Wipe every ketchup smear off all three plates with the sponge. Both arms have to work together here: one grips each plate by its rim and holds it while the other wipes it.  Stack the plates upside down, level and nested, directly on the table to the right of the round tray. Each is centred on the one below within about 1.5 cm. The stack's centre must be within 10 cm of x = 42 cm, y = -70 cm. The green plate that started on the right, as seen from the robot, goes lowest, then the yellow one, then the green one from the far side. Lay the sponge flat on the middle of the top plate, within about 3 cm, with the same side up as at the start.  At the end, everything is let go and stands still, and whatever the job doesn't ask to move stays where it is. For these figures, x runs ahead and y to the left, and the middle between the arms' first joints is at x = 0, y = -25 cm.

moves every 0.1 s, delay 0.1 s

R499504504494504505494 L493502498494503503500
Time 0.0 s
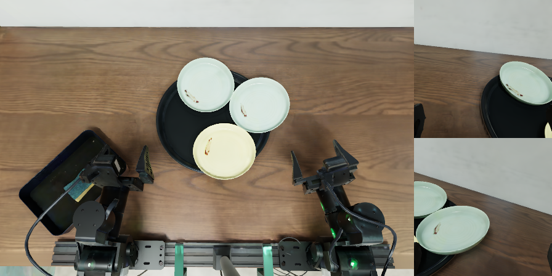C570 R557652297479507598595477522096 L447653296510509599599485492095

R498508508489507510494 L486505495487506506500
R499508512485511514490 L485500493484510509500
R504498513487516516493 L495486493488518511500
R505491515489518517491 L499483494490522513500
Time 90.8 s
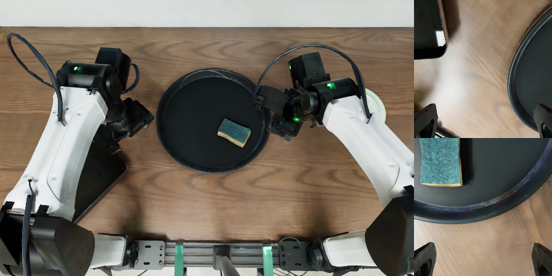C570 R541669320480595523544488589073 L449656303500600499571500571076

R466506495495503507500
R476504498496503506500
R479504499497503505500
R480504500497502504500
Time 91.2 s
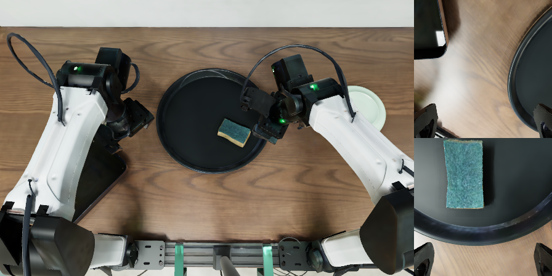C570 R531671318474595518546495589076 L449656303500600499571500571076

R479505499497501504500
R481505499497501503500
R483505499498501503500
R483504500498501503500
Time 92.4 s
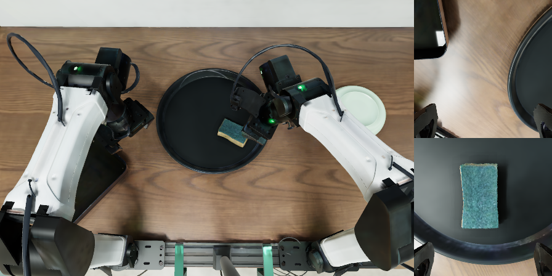C570 R524671317469594516547500588076 L449656303500600499571500571076

R494504500
R496502500
hold
hold
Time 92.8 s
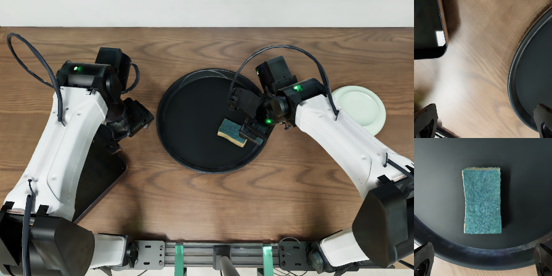C570 R522672317469594515547501588076 L449656303500600499571500571076

hold
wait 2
R496511502
R492522504500498500500
R491532501498498499500
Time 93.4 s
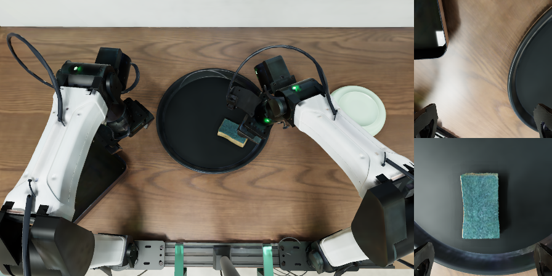C570 R520673319467593517547500588076 L449656303500600499571500571076

R493539496496498498500
R495541492495498498496
R497539491495498497500
R499533490495499497500
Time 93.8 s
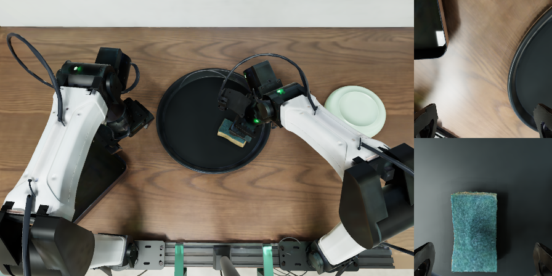C570 R516682322466592518544499590074 L449656303500600499571500571076

R501528490496499498493
R502524490496500498493
R504523490496500497500
R503522489496500497500
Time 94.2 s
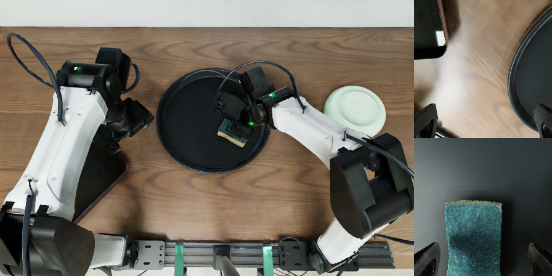C570 R514687323466592517543499590067 L449656303500600499571500571076

R504521489496501497500
R505520489496501497500
R506520490496501497500
R506520490496501497500
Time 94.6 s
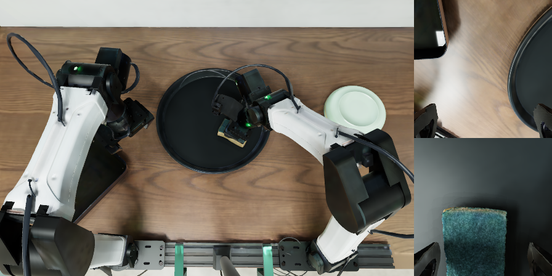C570 R512690324466592517543499590067 L449656303500600499571500571076

R507517489496501497500
R507515488496500497500
R507512488496500497500
R507512489496500497500
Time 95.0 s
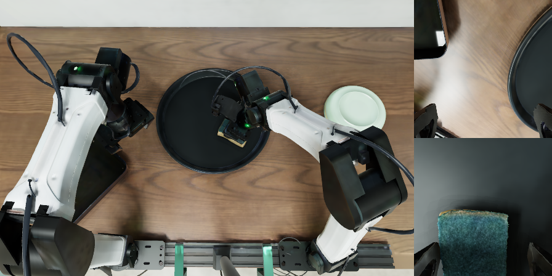C570 R512692324466592517543500590067 L449656303500600499571500571076

R507512489497500497500
R507511489497500497500
R506509491497500497500
R505505496
R504503497
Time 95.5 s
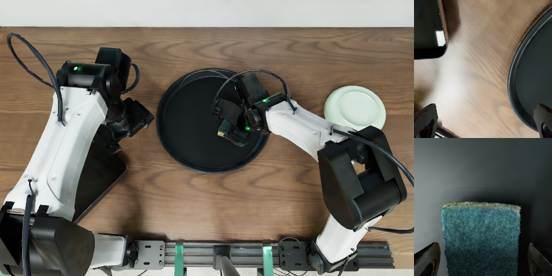C570 R513694322467593515543501590067 L449656303500600499571500571076

R503502497
R502502498
hold
hold
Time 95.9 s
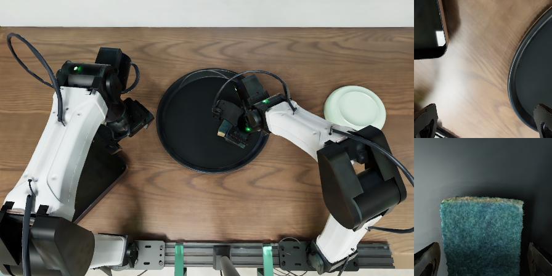C570 R514695321468594514544501590067 L449656303500600499571500571076

hold
R500500500500500500468
R500500500500500501468
R500500500500500501486
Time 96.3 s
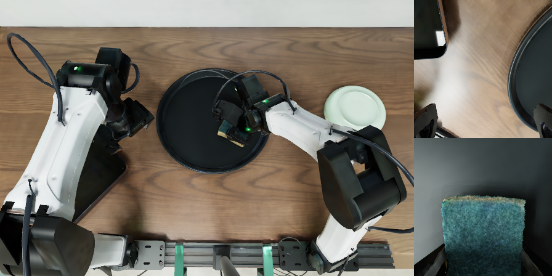C570 R514695321468594514544501590045 L449656303500600499571500571076

R500500500500500501494
R500499500500500501494
R500499500500500501494
R500482501500500501504
R500464501
R503453505502501501500
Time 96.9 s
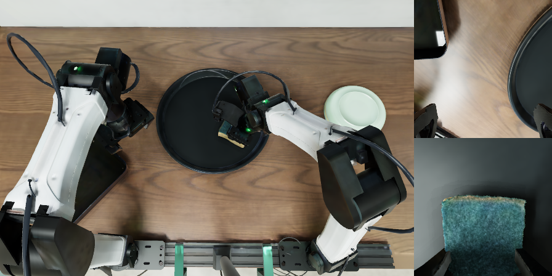C570 R515695319470595511544503590041 L449656303500600499571500571076

R505444514507502503500
R514448522510505505500
R525455525510508505500
R534465523509510504500
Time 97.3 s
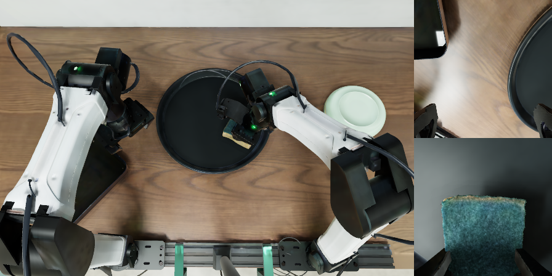C570 R519687318471595509547506588041 L449656303500600499571500571076

R536472519507509503500
R538475515506509502500
R540479511505509502500
R541481510505509502500
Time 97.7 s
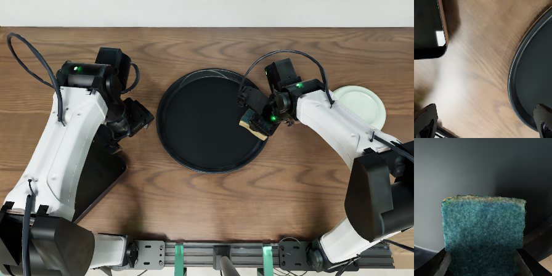C570 R531683323472595515557504582041 L449656303500600499571500571076

R541481510505508502500
R540481510505508501500
R540481510505508501500
R540480510506508501500
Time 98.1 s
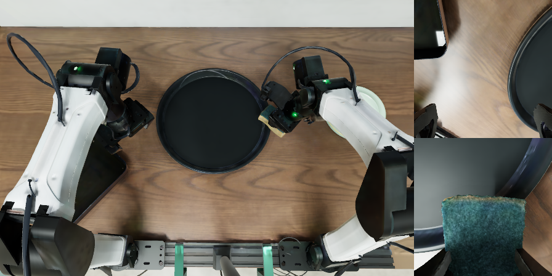C570 R546683326474595518567504574041 L449656303500600499571500571076

R541480511506509501500
R540479511506509501500
R540478511506508501500
R540477514507508501500
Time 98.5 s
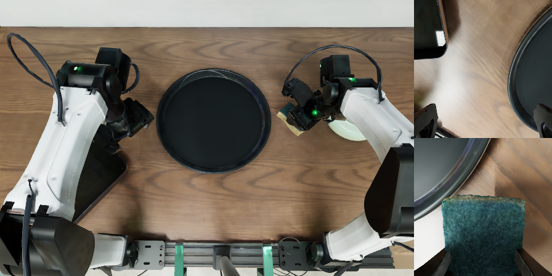C570 R558683327477595520574504567041 L449656303500600499571500571076

R541476517507508500500
R542476520508508500500
R542479520507509500500
R543483518505509500500
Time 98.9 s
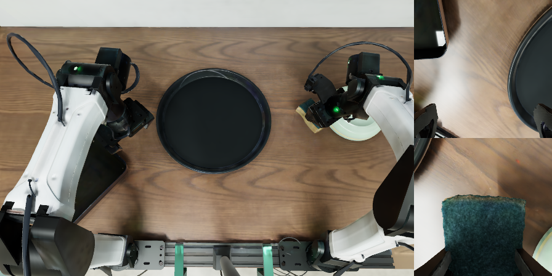C570 R573680329479595525582503557041 L449656303500600499571500571076

R543486517504509500500
R543487517504509500500
R544486517505509500500
R544486517505508500500
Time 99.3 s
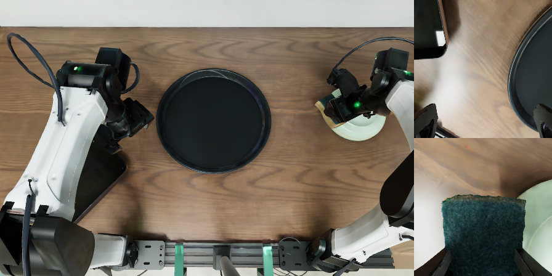C570 R587679332483594528588502547041 L449656303500600499571500571076

R544486516505509500500
R543488516504508499500
R541491515504507499500
R530491513504504499500
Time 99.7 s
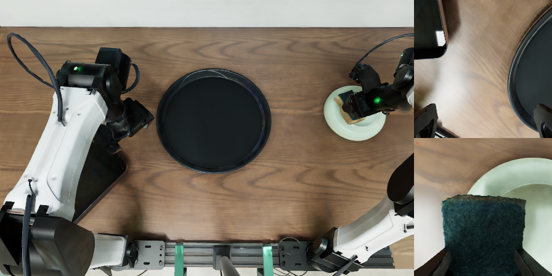C570 R600678335486594530593502537041 L449656303500600499571500571076

R525497511504502499500
R521499511504500499500
R522501511504500499500
R521500512505500499500
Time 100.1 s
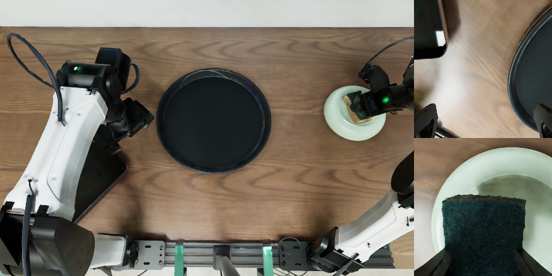C570 R606681336486595529594503534041 L449656303500600499571500571076

R516498512505499499500
R511497512506499498500
R509497512506499498500
R507498509505499499500
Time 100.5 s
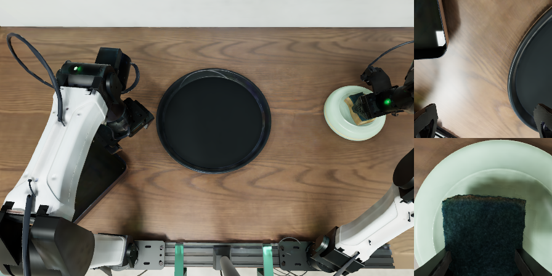C570 R610684337487594531594502534041 L449656303500600499571500571076

R505502505
R504505503
R504505502
R503503501
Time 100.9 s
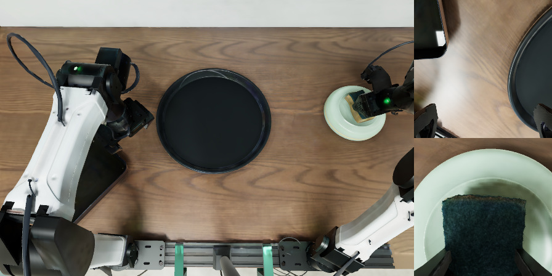C570 R610685338487594533594500535041 L449656303500600499571500571076

R503500501
R503499501
R504499501
R504499502
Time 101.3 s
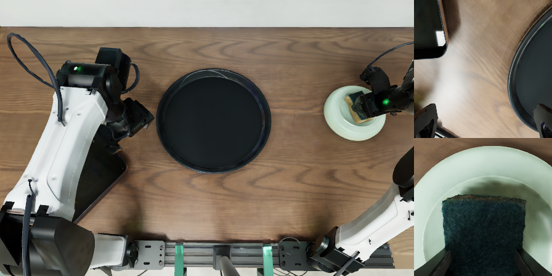C570 R610686338487594533594501535041 L449656303500600499571500571076

R503499501
R502499501
hold
hold
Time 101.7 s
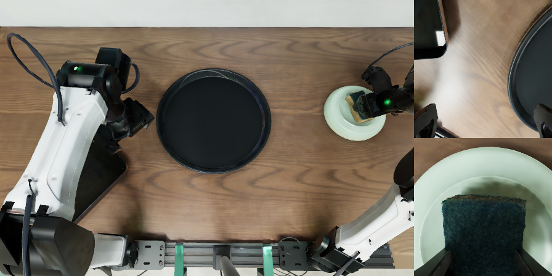C570 R611686339487593534594501535041 L449656303500600499571500571076

R501500501500500500530
R501499501500501500530
R501499501500501500516
hold
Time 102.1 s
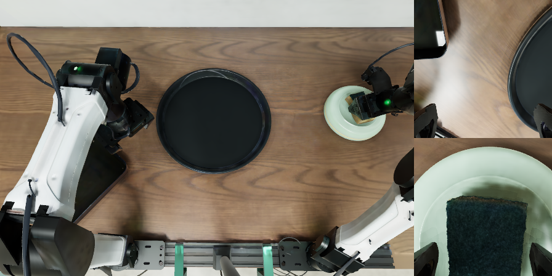C570 R611686338487593534594501535069 L449656303500600499571500571076

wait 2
R501486499500500499510
R502474498500500499510
R506456493501500499505
R510442490503500498500
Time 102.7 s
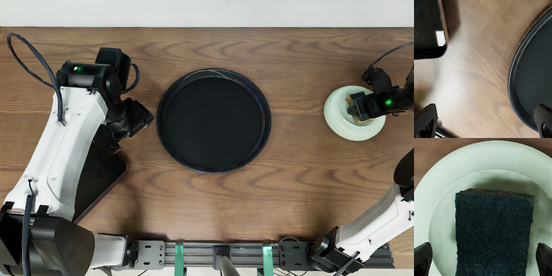C570 R610684337485594530594504535079 L449656303500600499571500571076

R511429490506500496500
R510418493508499495500
R506433500509498495500
R503455503509498495500
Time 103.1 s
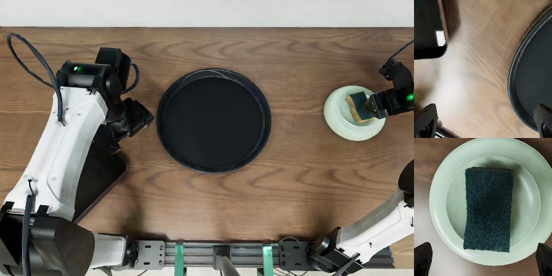C570 R613669332484595529594506533079 L449656303500600499571500571076

R499475501505498497500
R498482499503498498500
R498482500504499498500
R499482501504499497500
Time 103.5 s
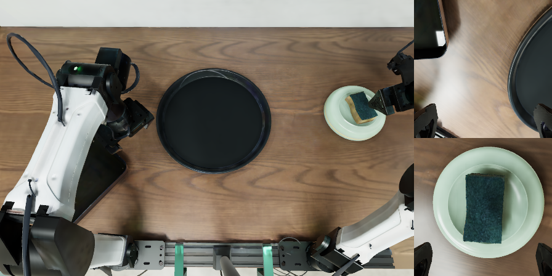C570 R614665332485594531594504533079 L449656303500600499571500571076

R499482500504499497500
R499485500503499498500
R499491501
R500498501
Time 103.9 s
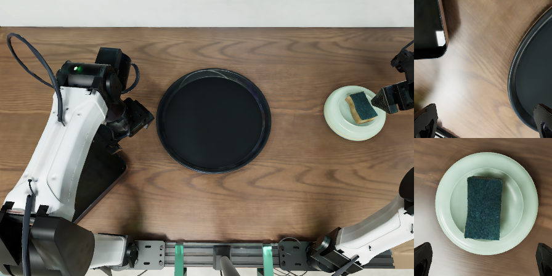C570 R614661332487593534594501534079 L449656303500600499571500571076

hold
R499502500
R499502500
R499502500
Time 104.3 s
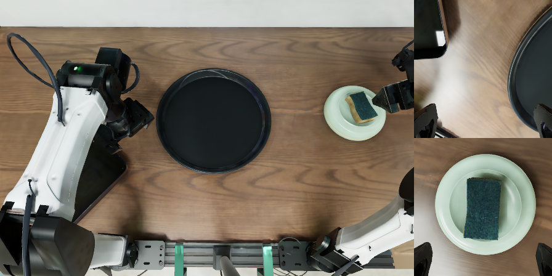C570 R614660333487593534594500534079 L449656303500600499571500571076

hold
hold
hold
hold
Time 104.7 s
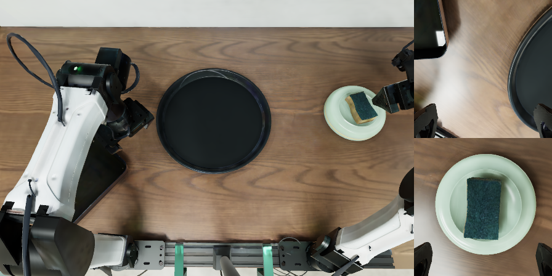C570 R614660332487593534594500534079 L449656303500600499571500571076

hold
hold
hold
hold
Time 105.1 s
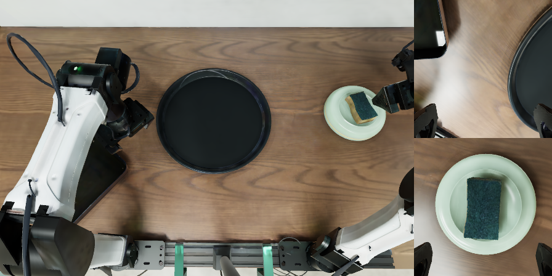C570 R614660332487593534594500534079 L449656303500600499571500571076

hold
hold
hold
hold
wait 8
done
